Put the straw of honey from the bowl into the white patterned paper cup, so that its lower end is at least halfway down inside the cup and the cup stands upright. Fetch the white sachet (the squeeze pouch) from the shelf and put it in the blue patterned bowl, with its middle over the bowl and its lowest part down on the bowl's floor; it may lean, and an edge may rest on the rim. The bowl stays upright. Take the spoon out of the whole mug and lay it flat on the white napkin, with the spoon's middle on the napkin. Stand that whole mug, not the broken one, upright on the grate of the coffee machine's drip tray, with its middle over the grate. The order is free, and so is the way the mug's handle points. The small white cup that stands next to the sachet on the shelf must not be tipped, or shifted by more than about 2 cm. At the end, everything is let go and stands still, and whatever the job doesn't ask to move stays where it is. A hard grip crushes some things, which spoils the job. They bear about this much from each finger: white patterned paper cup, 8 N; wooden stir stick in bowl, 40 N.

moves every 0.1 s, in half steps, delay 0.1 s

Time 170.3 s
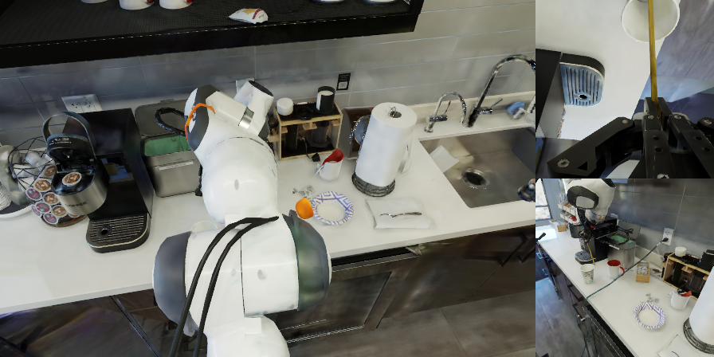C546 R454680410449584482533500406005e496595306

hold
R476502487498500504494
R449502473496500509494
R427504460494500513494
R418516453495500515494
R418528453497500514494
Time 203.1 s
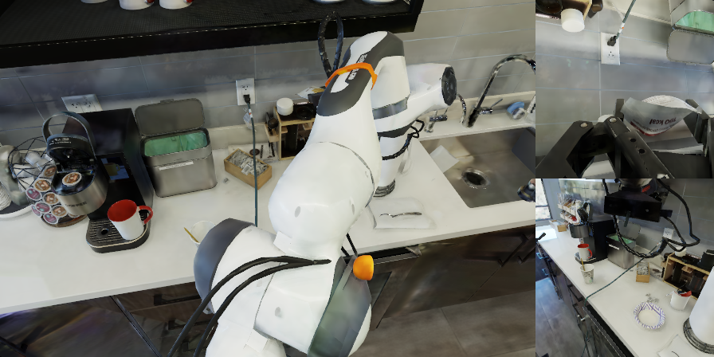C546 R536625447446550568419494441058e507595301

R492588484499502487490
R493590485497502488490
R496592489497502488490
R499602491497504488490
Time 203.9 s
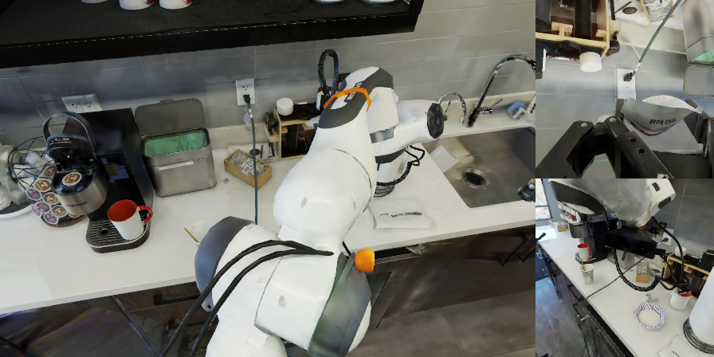C546 R542648446454556569415495447058e508595302

R495588496498502489490
R498590497498502489490
R501592497500502488490
R502602496500502488490
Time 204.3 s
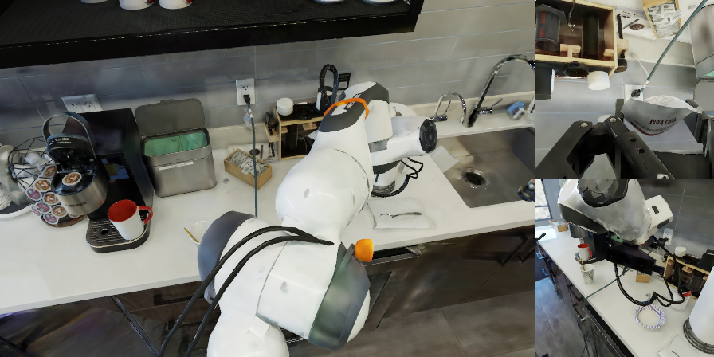C546 R545659447457558569413495450058e508596305

R497586495498502489490
R500592496498502489490
R501594495498502489490
R504602495497502488490
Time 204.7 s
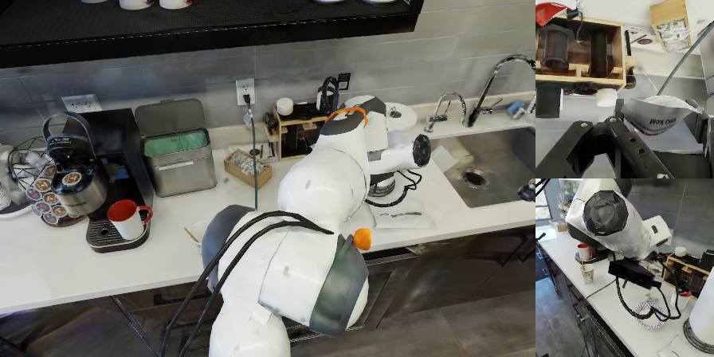C546 R548671448460560570412495453058e508597309

R500588493498500489490
R500590493498500489490
R503594493498500489490
R507604491498500489490
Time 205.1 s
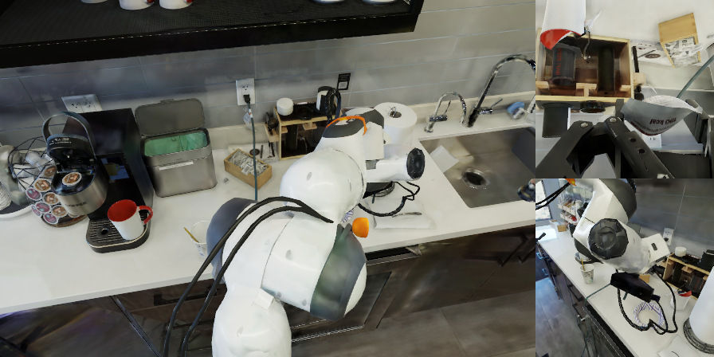C546 R550682448463561570410496456058e509599314

R503588489498500489490
R505592490498498489490
R505594490498498489490
R508602490498498489490
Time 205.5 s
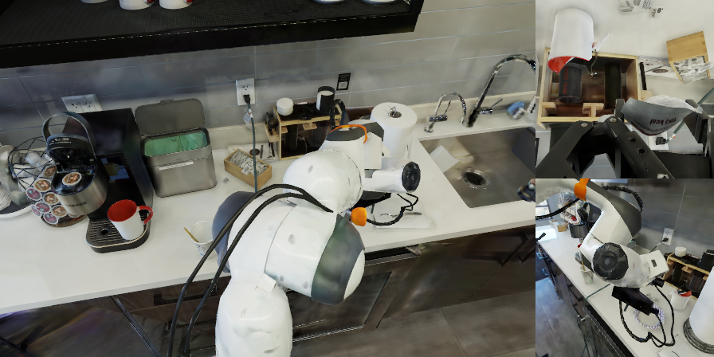C546 R553694449465562570409496458058e510601320

R504586491498498489490
R504590491499498491490
R503592493499496491490
R507598496499496491490
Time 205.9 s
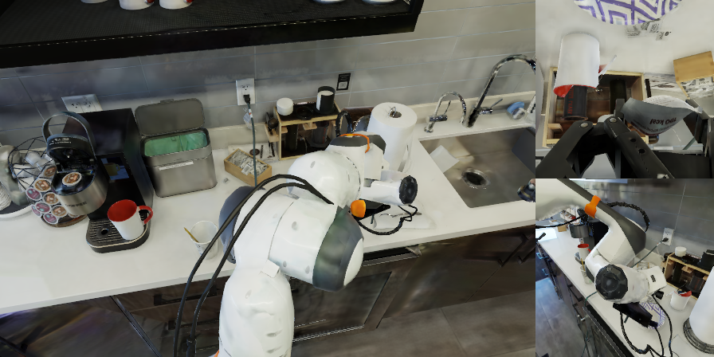C546 R556706448466563570409496459058e512605326

R504582495499496491490
R503586498500494493490
R502590499500494493490
R502592499501494495490
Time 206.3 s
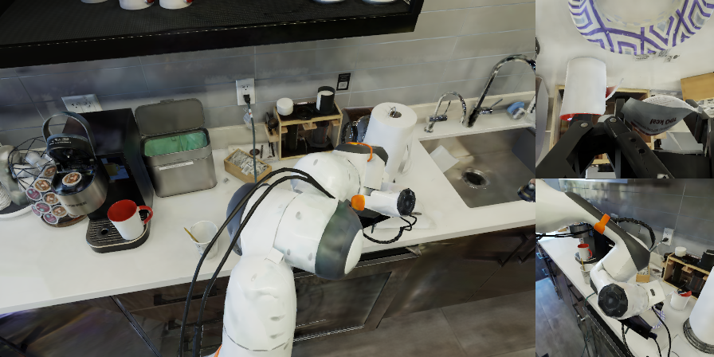C546 R559717448468564570408497460058e514609332

R496594498501492495490
R492590498501492495490
R487576498502492496490
R483564499502492496490
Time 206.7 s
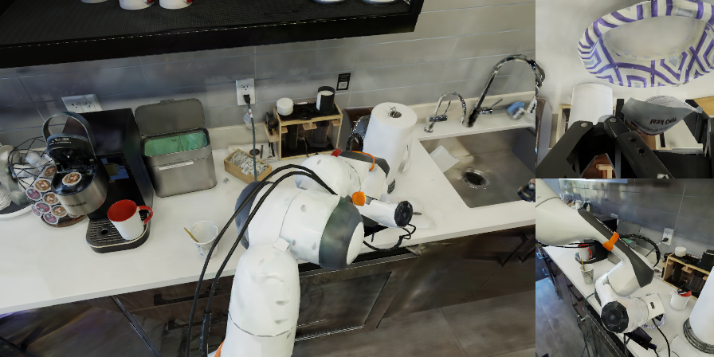C546 R561730448469565569408498461058e516614338

R480550498503492498490
R479542496503492498490
R479534496503492498490
R478530495502492499490
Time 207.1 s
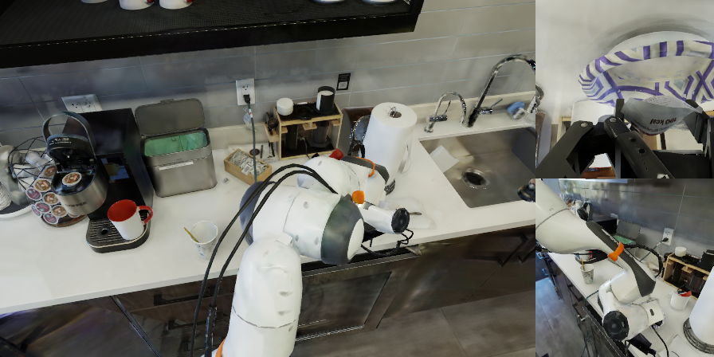C546 R562737448469565569408499461058e517618342

R478528495502492499490
R476526496503492498490
R476526496503492498490
R475522494503492498490
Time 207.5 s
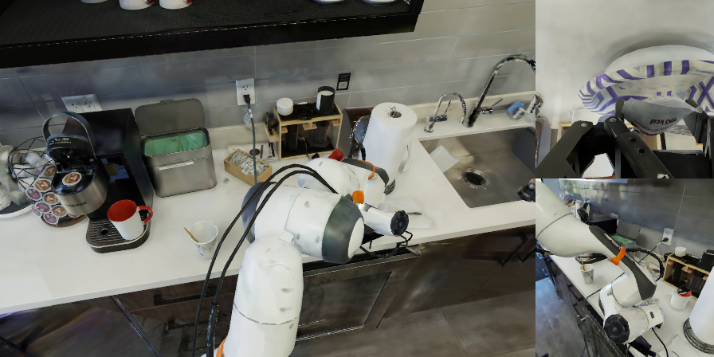C546 R562740448469565569408498461057e518619343

R477518493502492499490
R477514493502492499490
R477510493503492498515
R477508493503492498515
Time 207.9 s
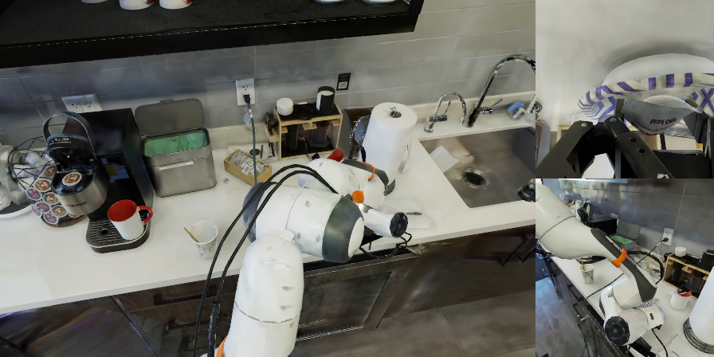C546 R562742448469565569408498460057e518620344

R476508491503492498515
R476508491502492499509
R478508490502494499500
R484506489
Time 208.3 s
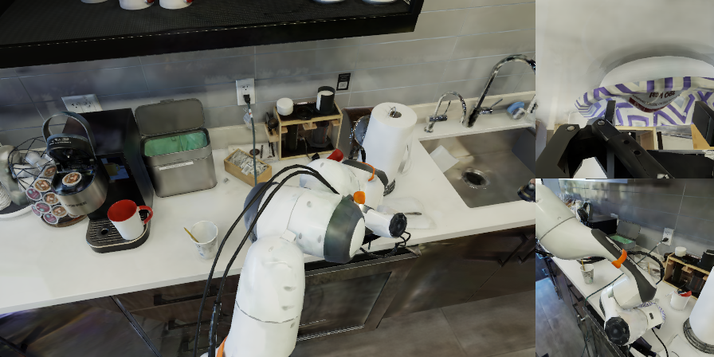C546 R561742449468564570409499459072e519621344

R489504490
R495500491
R496496493
R497494495
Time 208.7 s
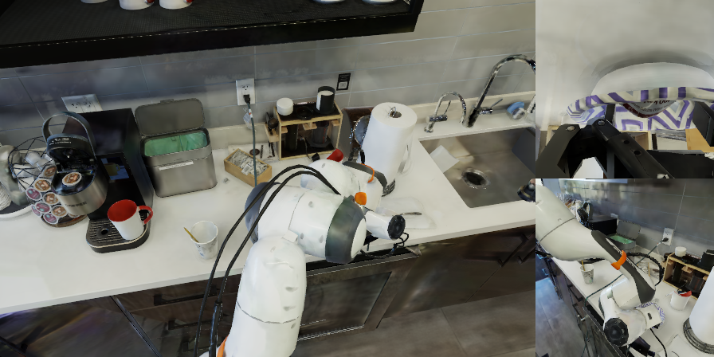C546 R559743448467564569410500457072e519621344

R498494497
R499494498
R499494498
R500496500
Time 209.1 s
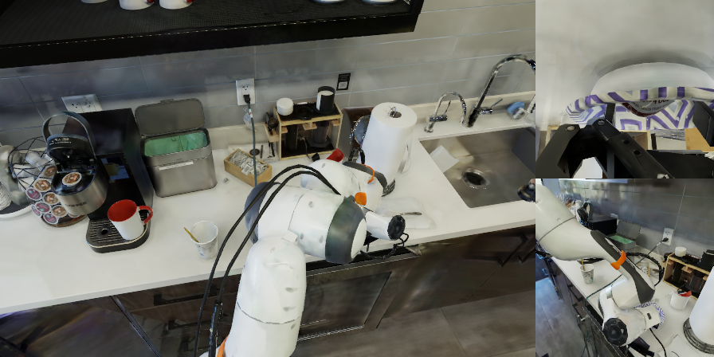C546 R559743447467564569410500457072e519620343

hold
hold
hold
R503466493
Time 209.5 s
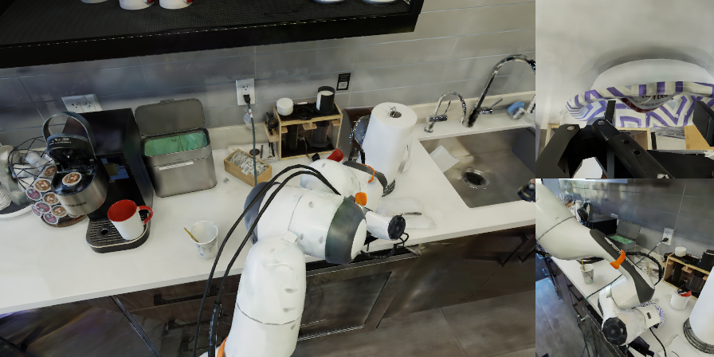C546 R559742447467564569410500457072e519619343

R506428487
R515394470493500497506
R522370454486500497506
R527362437480502493513
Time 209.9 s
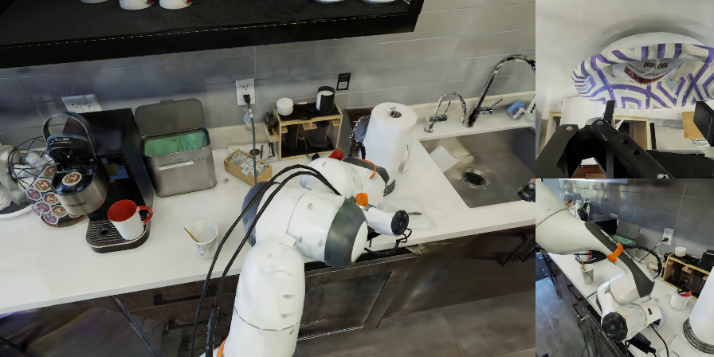C546 R560734447467564569410501456076e518615339

R527362428477504493509
R515406444483504494506
R503450463486506497500
R498490478489504497500
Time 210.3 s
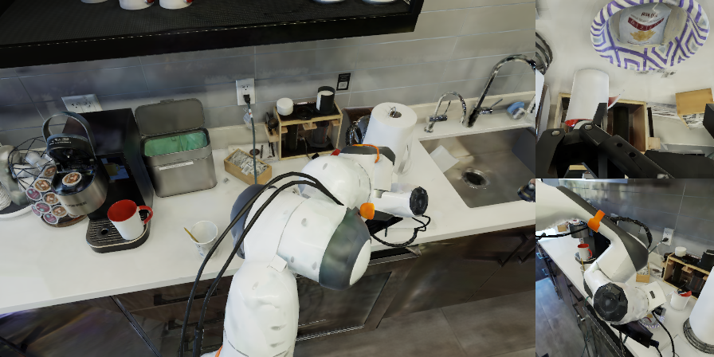C546 R564714439469569565410501456087e515606327

R501514486489504497500
R505520492490504499500
R509516495492504498500
R509510499493504497500
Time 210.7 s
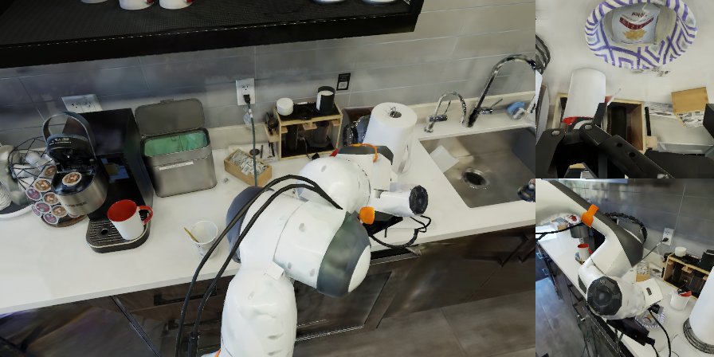C546 R563713437469570564410500457087e514604324

R508506502
R505506504
R505504504
R505502504
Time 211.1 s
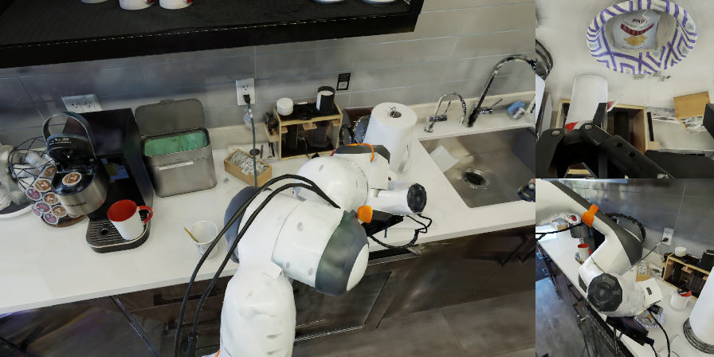C546 R563714437471572563409500458087e513604324

R505500504
R503498505
R503498505
R500498504
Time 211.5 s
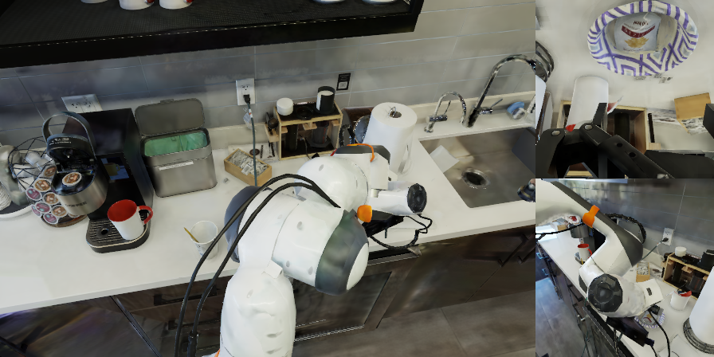C546 R564714437471573563409500458087e513604324

hold
hold
hold
hold
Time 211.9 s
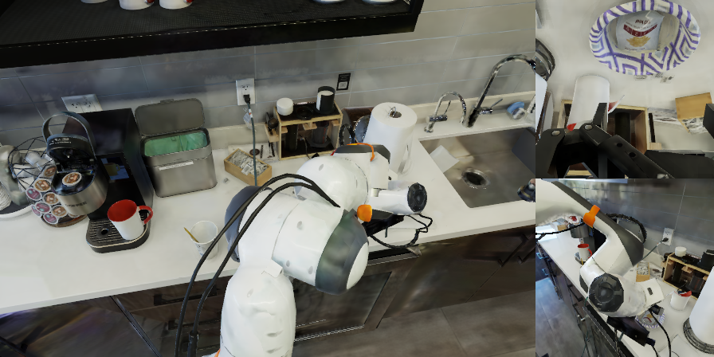C546 R564714437471573563409500458087e513604325

hold
hold
hold
hold
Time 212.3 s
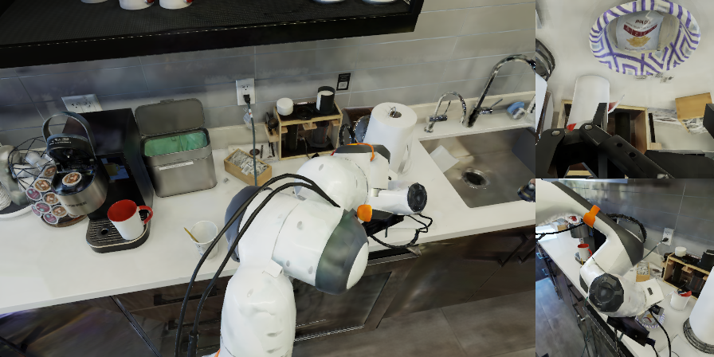C546 R564714437471573563409500458087e513604325

hold
hold
hold
hold
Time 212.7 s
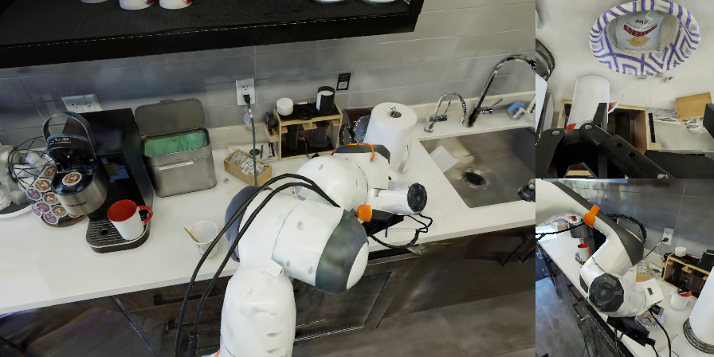C546 R564714437471573563409500458087e513604325

hold
hold
hold
hold
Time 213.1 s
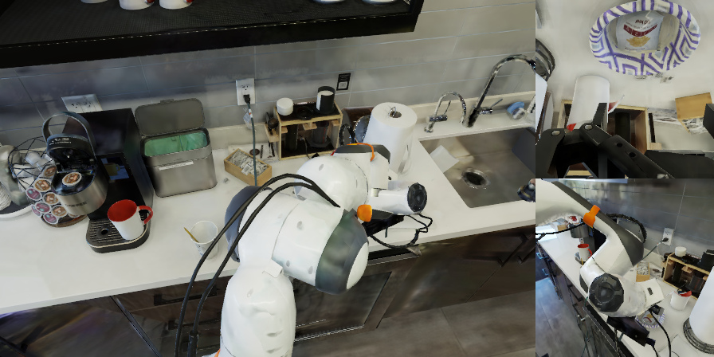C546 R564714437471573563409500458087e513604325

done
